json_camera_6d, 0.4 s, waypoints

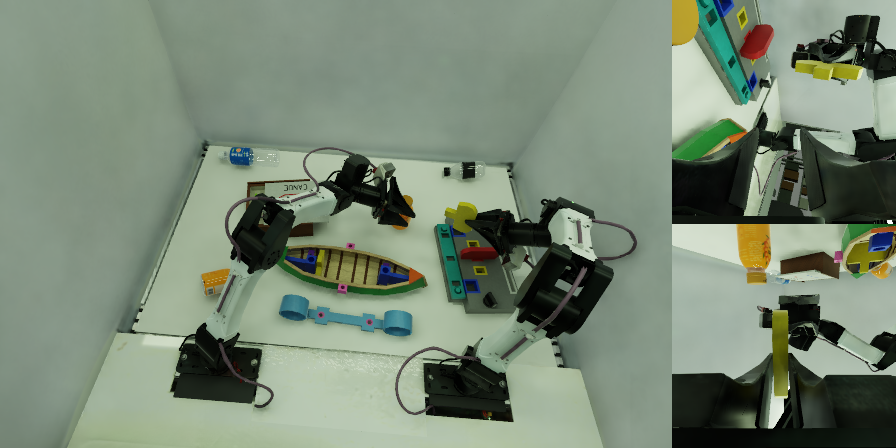R 348 -6 903, -73 -4 68, -51 69 -51, 14. L 191 -19 952, 95 26 15, 26 -49 -83, 43. Camera 944, 2 -56 -83
{"right": {"position": [0.348, -0.006, 0.903], "rotation": [0.452, 0.719, 0.527, -0.511, 0.694, -0.508], "gripper": 0.014}, "left": {"position": [0.191, -0.019, 0.952], "rotation": [0.140, -0.831, 0.539, 0.262, -0.494, -0.829], "gripper": 0.043}}

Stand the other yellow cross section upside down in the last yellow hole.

{"right": {"position": [0.385, 0.026, 0.897], "rotation": [0.901, 0.410, 0.141, -0.301, 0.826, -0.476], "gripper": 0.000}, "left": {"position": [0.073, 0.016, 0.932], "rotation": [0.431, -0.894, -0.122, 0.375, 0.300, -0.877], "gripper": 0.043}}
